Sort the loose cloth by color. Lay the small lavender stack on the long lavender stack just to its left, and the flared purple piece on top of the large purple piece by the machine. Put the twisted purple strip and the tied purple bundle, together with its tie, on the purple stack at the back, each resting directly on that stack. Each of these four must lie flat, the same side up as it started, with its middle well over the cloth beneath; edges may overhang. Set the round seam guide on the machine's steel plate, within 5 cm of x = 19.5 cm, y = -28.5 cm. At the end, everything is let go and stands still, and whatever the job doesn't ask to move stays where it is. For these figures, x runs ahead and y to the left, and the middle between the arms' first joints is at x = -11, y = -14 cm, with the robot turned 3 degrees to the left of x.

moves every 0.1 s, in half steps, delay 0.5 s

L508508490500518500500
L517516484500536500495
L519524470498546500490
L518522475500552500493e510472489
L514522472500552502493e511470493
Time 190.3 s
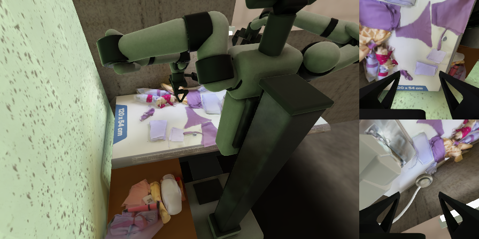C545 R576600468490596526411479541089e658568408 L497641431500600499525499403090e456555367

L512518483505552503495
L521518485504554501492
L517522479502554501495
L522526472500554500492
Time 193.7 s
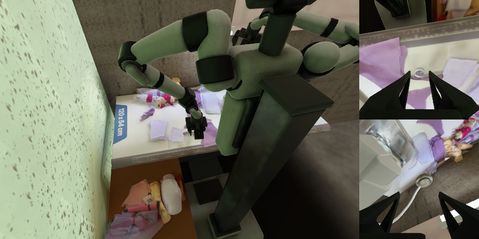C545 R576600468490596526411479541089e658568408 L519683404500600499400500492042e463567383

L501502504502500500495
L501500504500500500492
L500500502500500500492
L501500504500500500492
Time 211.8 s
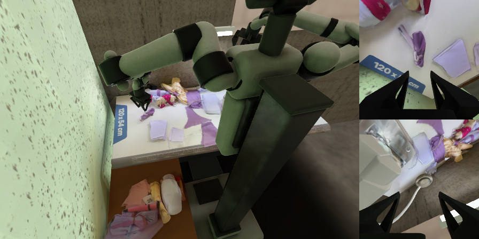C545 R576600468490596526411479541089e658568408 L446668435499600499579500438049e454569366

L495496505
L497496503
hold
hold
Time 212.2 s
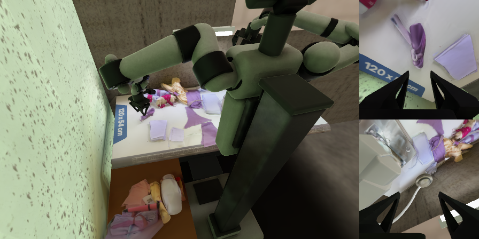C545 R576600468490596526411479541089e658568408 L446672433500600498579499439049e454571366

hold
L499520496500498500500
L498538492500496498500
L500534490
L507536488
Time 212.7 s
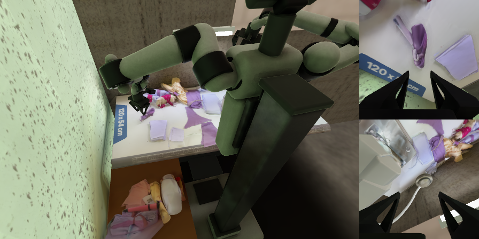C545 R576600468490596526411479541089e658568408 L445672433500600499579499439049e454571366

L505532495
L501532498
L502528493
L503522495
L501516498
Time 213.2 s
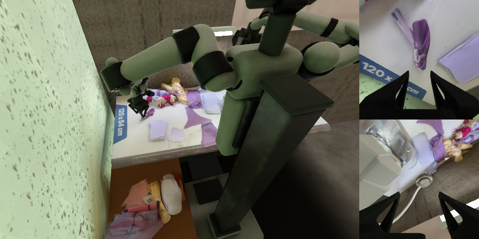C545 R576600468490596526411479541089e658568408 L444676433500600499580500440049e454574366

L500516498
L501516498
L501512498
L503512497
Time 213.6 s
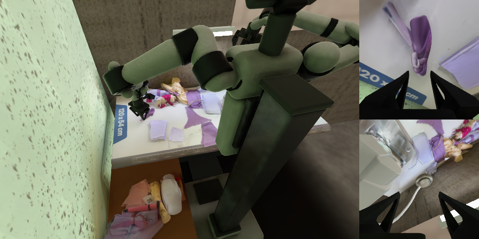C545 R576600468490596526411479541089e658568408 L445681433500600499580499440049e454577367

L499514496
L501514496
L503510495498498500495
L501504498500498500495
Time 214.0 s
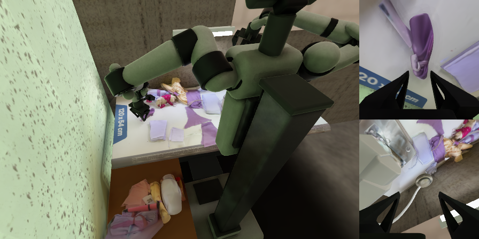C545 R576600468490596526411479541089e658568408 L444683433500600499580500440049e455579368

L501504496500500500491
L501504496498500500491
L503504495498500500491
L500504494498500500491
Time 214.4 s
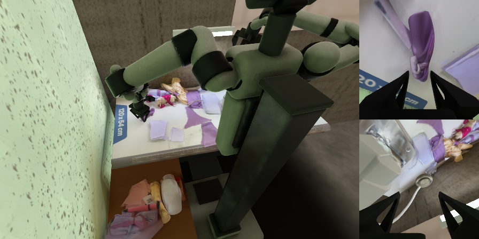C545 R576600468490596526411479541089e658568408 L445685433500600500580500440048e455580368

L501502496498500500491
L501502496500500500491
L500500498500500500495
L501502498500500500495
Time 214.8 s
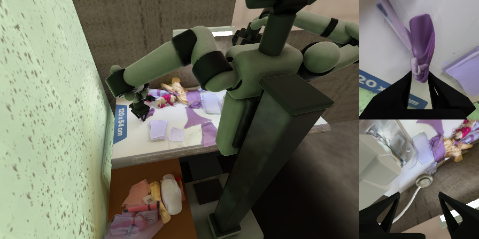C545 R576600468490596526411479541089e658568408 L445685433500600500580500440036e455580368

L502502500500500498495
L500502500500500500505
hold
hold
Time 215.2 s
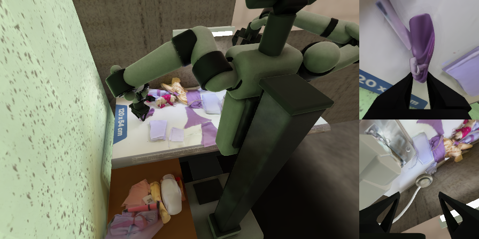C545 R576600468490596526411479541089e658568408 L444685433500600500580500440030e455580368

hold
L501470498
L502438500
L497402505
L493382512
L522398532
L554426544
L579464553
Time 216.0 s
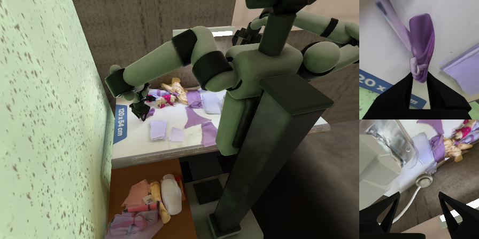C545 R576600468490596526411479541089e658568408 L446683432500600499580499440030e455578367

L580488550501506496500
L569498545
L545496530
L540490537
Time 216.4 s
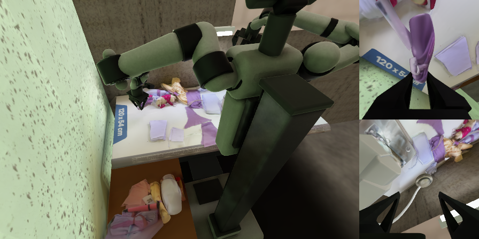C545 R576600468490596526411479541089e658568408 L446663436497600500581502441030e453568366

L545492540
L566494552
L544496535
L537494534502504501500
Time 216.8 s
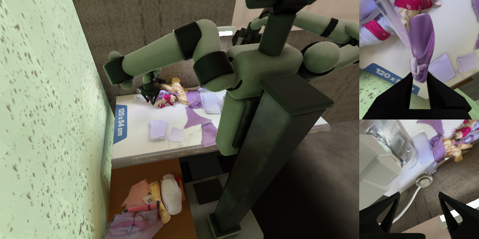C545 R576600468490596526411479541089e658568408 L461662443500600499580499440030e455572373

L541494539
L562494551
L546492536
L537494532e522498538
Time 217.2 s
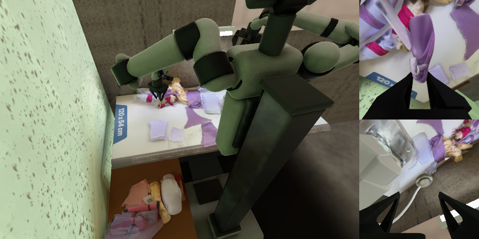C545 R576600468490596526411479541089e658568408 L472661450501600499579499439030e458577379

L542494537e528498547
L562490551502502500500
L549488539
L541494531
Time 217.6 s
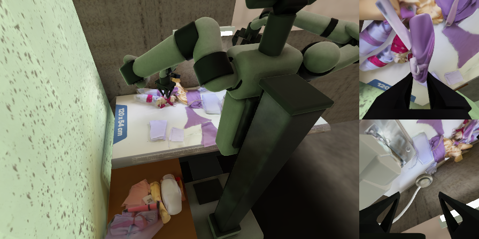C545 R576600468490596526411479541089e658568408 L481661457501600499579499438030e462581387

L544498535499500502500
L563494546
L550488535
L541490533
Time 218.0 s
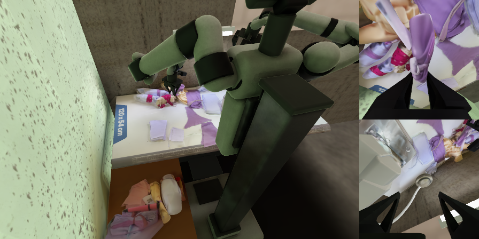C545 R576600468490596526411479541089e658568408 L490661464501600500578499438030e467582395

L542496537500502502500e544486543
L563494546e556484550
L550486537
L539508532
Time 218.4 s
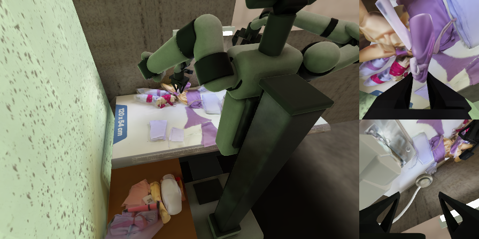C545 R576600468490596526411479541089e658568408 L500661470501600499578499438030e474584402

L532534531
L531536527
L531538515
L509542510e525504510
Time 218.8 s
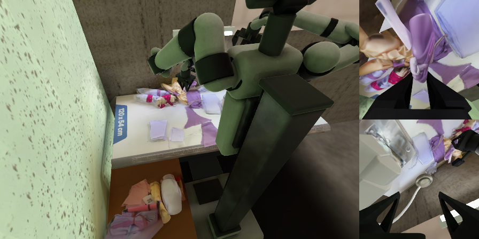C545 R576600468490596526411479541089e658568408 L507662474501600498578498438030e481584409

L499542504e521502509
L499528502
L504518507
L506516507
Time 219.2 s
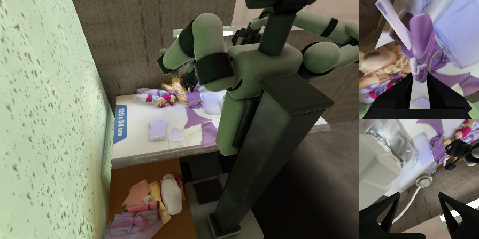C545 R576600468490596526411479541089e658568408 L515668480501600499577499437030e489586414

L499518504
L497516505
L499510504
L503506505
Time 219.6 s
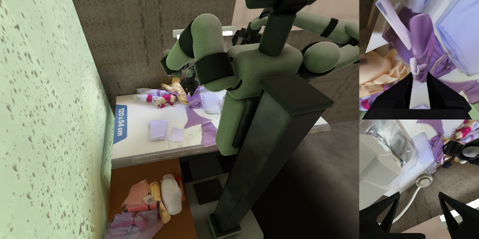C545 R576600468490596526411479541089e658568408 L515676481501600499578499437030e493588415

L500506506
L498508507
L499508504
L499504504
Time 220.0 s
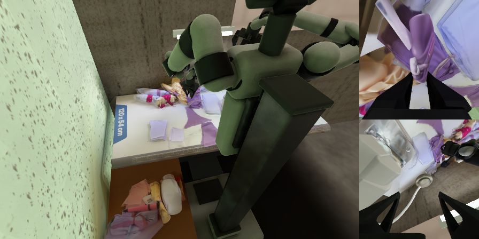C545 R576600468490596526411479541089e658568408 L515680481500600499578499437030e494589415

L499500504500502502514e505490505
L500498502500502502512
L499496504500500502508
L497496505
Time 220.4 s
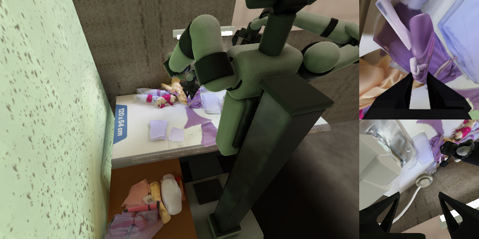C545 R576600468490596526411479541089e658568408 L515682481500600499577499437030e496590415

L499496504
L499496502
L499498502
hold
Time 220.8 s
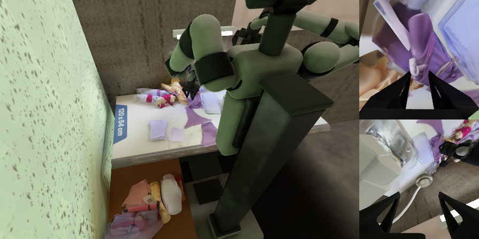C545 R576600468490596526411479541089e658568408 L515683481500600499577499436040e496590416

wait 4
L500466500
L500434500
L502410483504508499500
L498406457504512499500
L495448415501518498500
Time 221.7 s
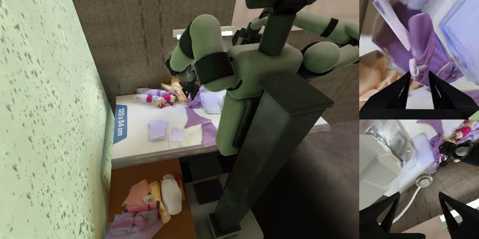C545 R576600468490596526411479541089e658568408 L515683481500600499577499437041e496589416

L495486390503524497500
L500512368499526496495e423488429
L500512368499526496495e434476432
L500500383503526497494
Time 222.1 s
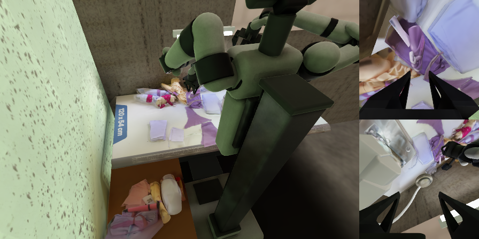C545 R576600468490596526411479541089e658568408 L518668479501600501575500434041e489585413

L506494389505526495500
L506508389503524495500
L505524386501524496500
L502542425501516496500
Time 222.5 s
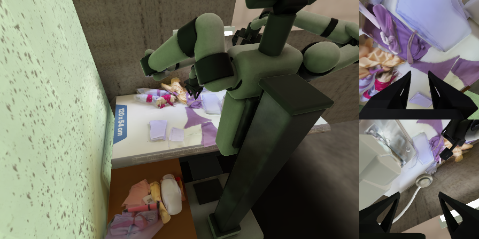C545 R576600468490596526411479541089e658568408 L519665456504600502561499421038e474582401

L502560456501506498500
L501540485
L504514491
L507500496
